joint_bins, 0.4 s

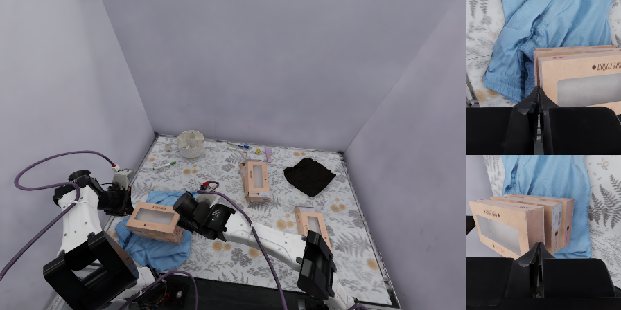R joints 70 128 116 -36 13 79, 206 255 139, 44 53 -73, -8 -78 -62, 0. L joints 45 82 68 -64 28 46, 222 450 138, 46 -20 -86, -9 -98 18, 0. Camera -42 64 805, 66 4 -75, 10 -99 3

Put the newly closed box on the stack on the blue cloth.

128 128 128 128 128 128 0 128 129 128 127 128 128 0
